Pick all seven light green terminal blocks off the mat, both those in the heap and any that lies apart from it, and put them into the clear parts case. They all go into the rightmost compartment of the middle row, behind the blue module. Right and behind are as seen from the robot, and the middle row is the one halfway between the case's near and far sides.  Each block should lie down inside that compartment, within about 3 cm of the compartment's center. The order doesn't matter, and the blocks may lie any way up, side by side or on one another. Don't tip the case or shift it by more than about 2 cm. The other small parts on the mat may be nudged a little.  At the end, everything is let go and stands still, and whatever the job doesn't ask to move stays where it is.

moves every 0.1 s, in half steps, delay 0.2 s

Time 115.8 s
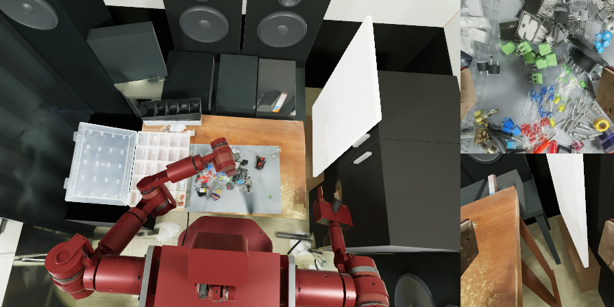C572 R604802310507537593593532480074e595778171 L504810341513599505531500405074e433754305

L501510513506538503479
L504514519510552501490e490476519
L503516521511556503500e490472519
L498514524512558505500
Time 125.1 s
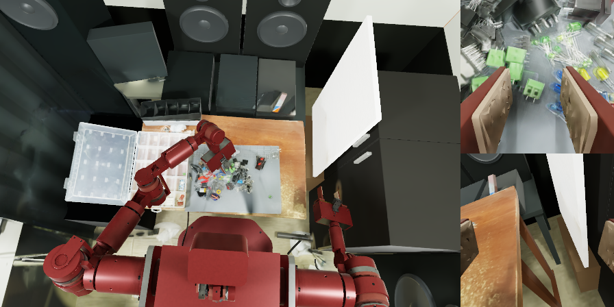C572 R604802310507537593593532480074e595778171 L500823339529591469427500432028e432745309

hold
hold
L502502499500500500472
L503504498500500500472
L503504498
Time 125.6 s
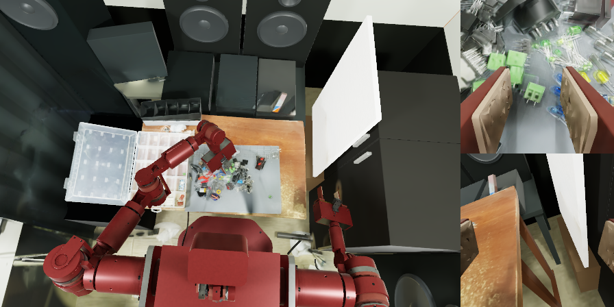C572 R604802310507537593593532480074e595778171 L501823338529591469426500432028e433745309

L503504498
L503504498
L503504501
L500504500
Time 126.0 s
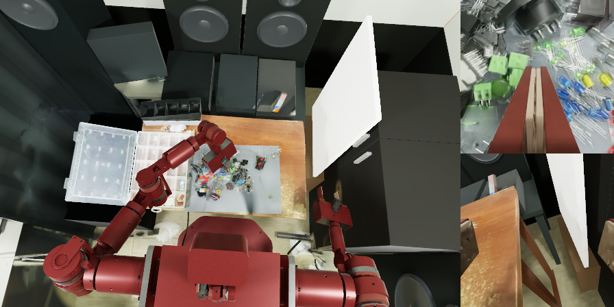C572 R604802310507537593593532480074e595778171 L501824338529591469427500432000e434745309

L500504500e497492504
L500504500e500490504
L499502503
L499504503
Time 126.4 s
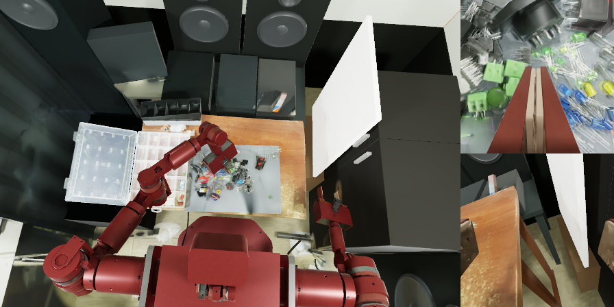C572 R604802310507537593593532480074e595778171 L502825337529590468426499432000e435744308

L500500500
L500500500
hold
hold
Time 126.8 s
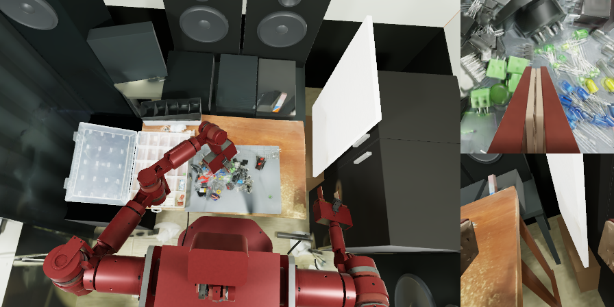C572 R604802310507537593593532480074e595778171 L502825338529590468426500432000e435744309

L497500504
L495502507
L498502508
L496500509
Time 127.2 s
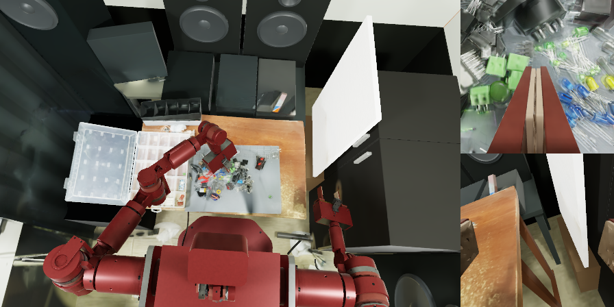C572 R604802310507537593593532480074e595778171 L502825338529590468427500432000e435744309

L497500506
L497500506
L497500506
L498500505
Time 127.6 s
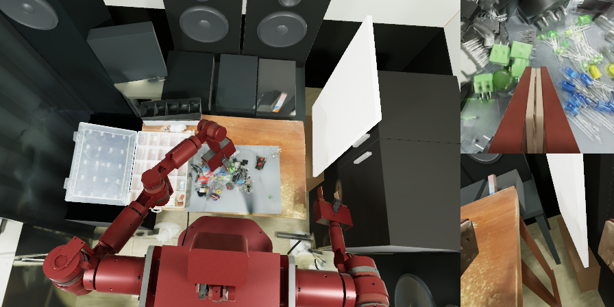C572 R604802310507537593593532480074e595778171 L500825340529590468426500432000e439742307

L498500505
L498500505
L498500505
L498500505
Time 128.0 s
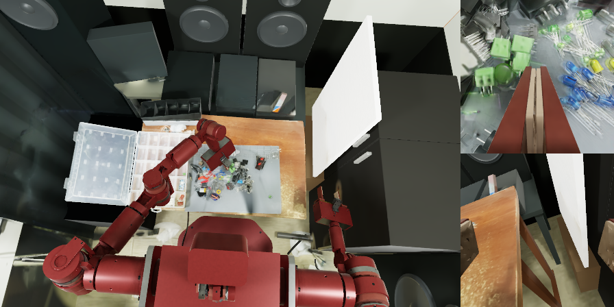C572 R604802310507537593593532480074e595778171 L500825341529590469427500432000e440742307

L498500505
L497496504
L499490503
L501494502
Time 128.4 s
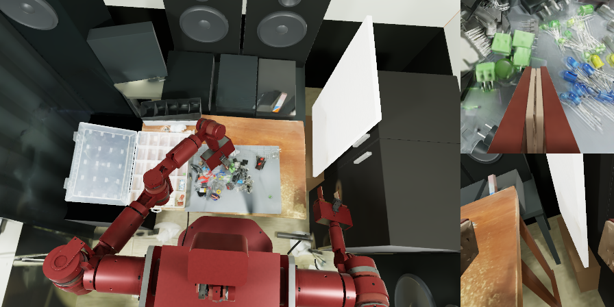C572 R604802310507537593593532480074e595778171 L500825341529590469427500432000e440741307

hold
hold
hold
L498500501505504502533
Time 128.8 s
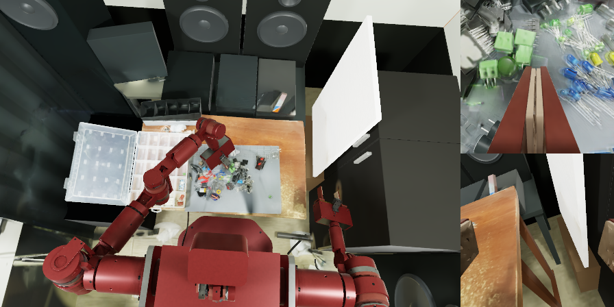C572 R604802310507537593593532480074e595778171 L499824342529591469427500432000e440741307

L497500504512510505533
L497500504517516506513
L494502506521518509500
L494502506522518511500
L495500507520520512500
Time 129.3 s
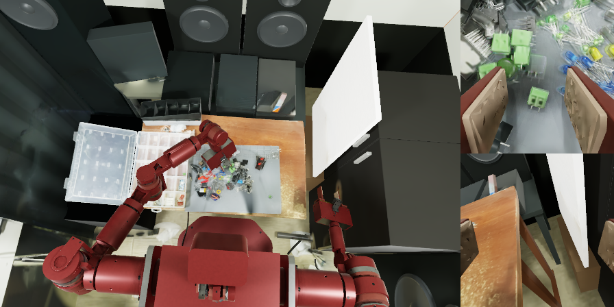C572 R604802310507537593593532480074e595778171 L499824342523594476421503439034e434741310

L497500506518520511500
L496500505518520511500
L496500505518520513500e505480504
L497500506518518513500e511480503
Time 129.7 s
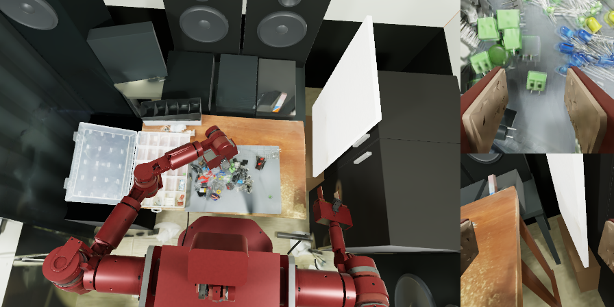C572 R604802310507537593593532480074e595778171 L498824344512598487413504451034e432739312

L497498506515516510500
L497500504512514509500
L498500501506508506500
hold
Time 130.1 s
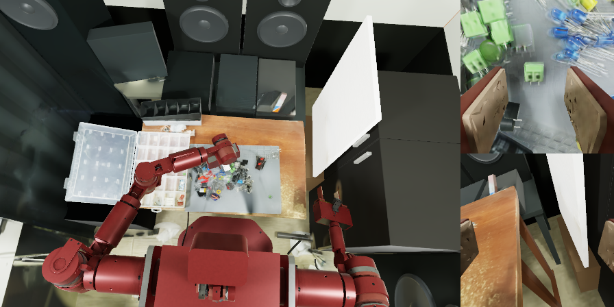C572 R604802310507537593593532480074e595778171 L497825345503600498407502463034e434737312

hold
hold
hold
L499504503500500500492
L500506504500500500492
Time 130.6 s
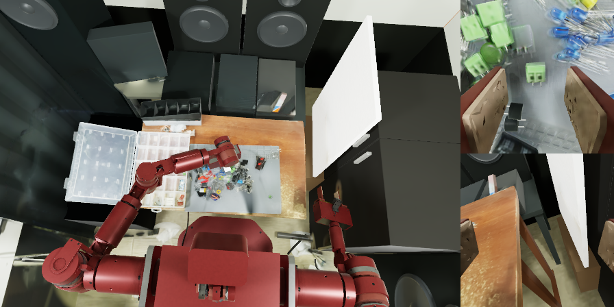C572 R604802310507537593593532480074e595778171 L497824345502600500406502466034e435736312

L500510504
L501512502
L500510500
L499508498
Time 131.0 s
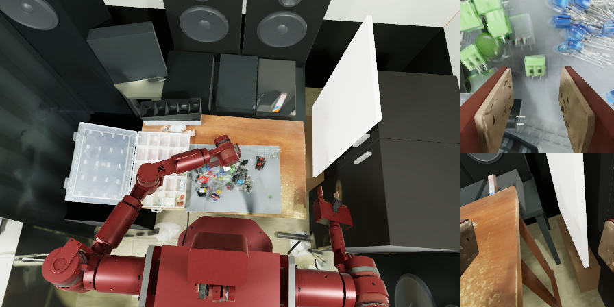C572 R604802310507537593593532480074e595778171 L497825346501600500406501466027e436737311

L500504500500500500474
L500502500500500500474
L500500500500500500491
L500500500500498500491
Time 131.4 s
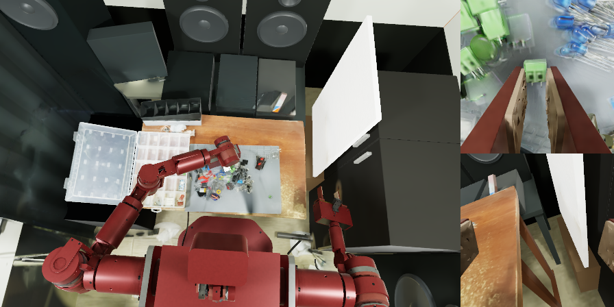C572 R604802310507537593593532480074e595778171 L497827346501600500406501466010e436737311

L500500500500500500491
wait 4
L500482500
L500464500
L474438499500476500491
L448418497500454500491
L412442499501430502491
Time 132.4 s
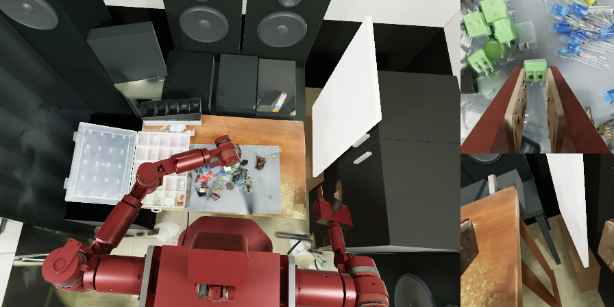C572 R604802310507537593593532480074e595778171 L497822345501600500407501463010e433735313

L390474493501410502491
L381488491498406501491
L382488490498406501491e377528505
L385496491501424502491e385536491
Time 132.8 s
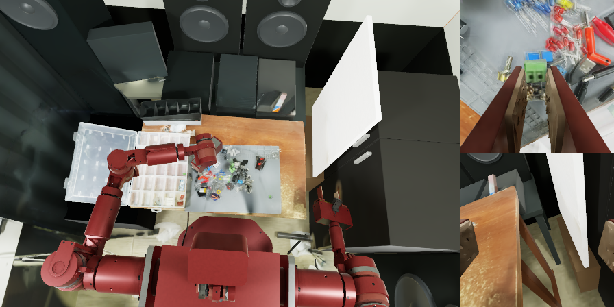C572 R604802310507537593593532480074e595778171 L478812343500600500444501417010e411731321

L390506488500442500491
L417510491500468500491
L447512495500492500491
L476508498
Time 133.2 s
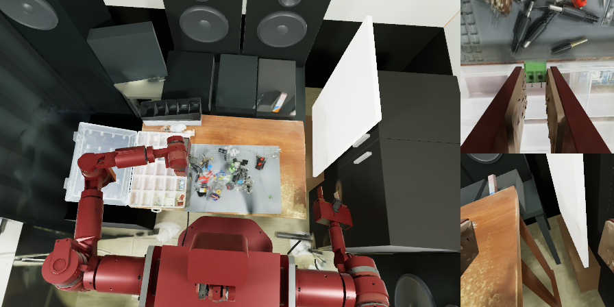C572 R604802310507537593593532480074e595778171 L454811341500600501493501400010e388736320

L496502500
hold
hold
L503510501
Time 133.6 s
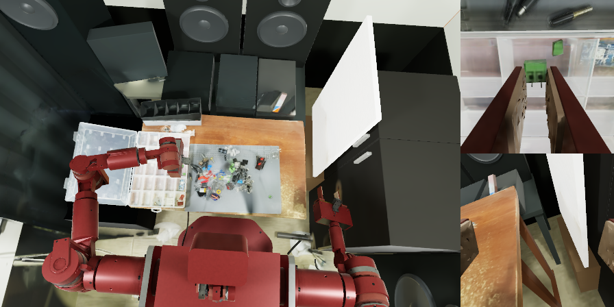C572 R604802310507537593593532480074e595778171 L450813340500600500495500400010e382737318

L506520503
L507540505
L506556503
L504546500
L503532501
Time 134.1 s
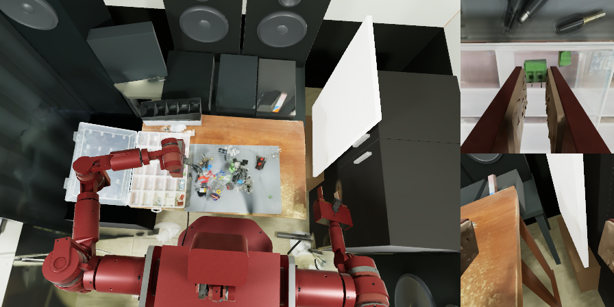C572 R604802310507537593593532480074e595778171 L451817341500600501495501400010e383739318

L503516501500500500514
L502508499500500500505
L500504500500500500495
hold
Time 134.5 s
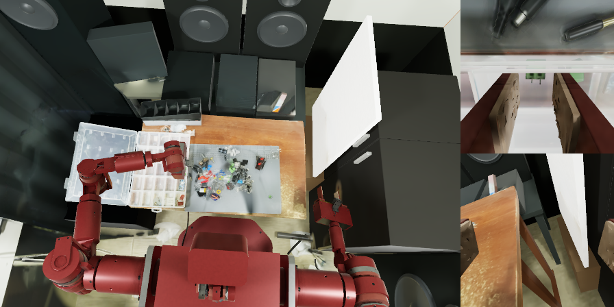C572 R604802310507537593593532480074e595778171 L452824341500600500495500400019e385743317

hold
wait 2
L500482500
L500466500
L509436500500496500500
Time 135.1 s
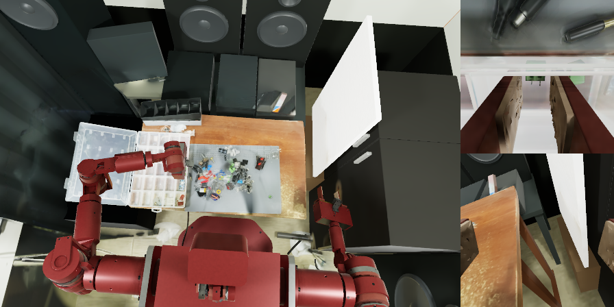C572 R604802310507537593593532480074e595778171 L451824341500600500495500400016e385742317

L518412499500494500500
L566448500502480499500
L609494499502466499500
L621512494501464497517e613522494
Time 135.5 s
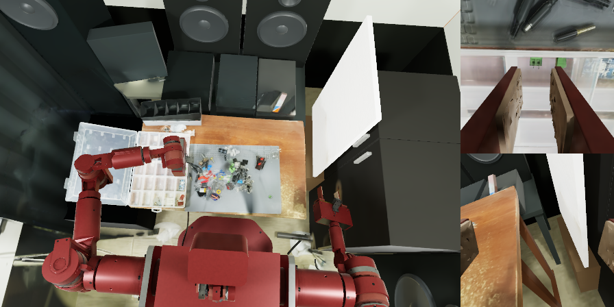C572 R604802310507537593593532480074e595778171 L456812342500600501501501400016e388737319

L625514494501464497517e617526485
L626516491501464497500
L626516491501464497500
L611530493501468497500
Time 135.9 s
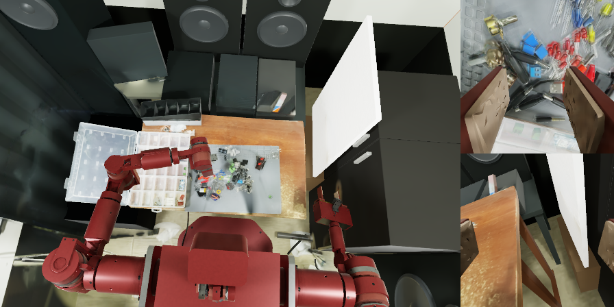C572 R604802310507537593593532480074e595778171 L481813341501600502529501404032e412739318

L590544493501474497500
L552542494501486497500
L517538497
L503522498
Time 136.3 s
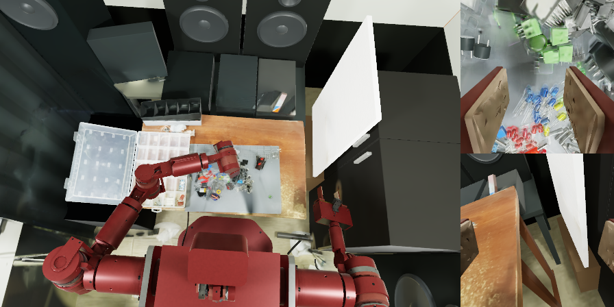C572 R604802310507537593593532480074e595778171 L502820340503600503549501413032e434740311

L502506499
hold
hold
hold
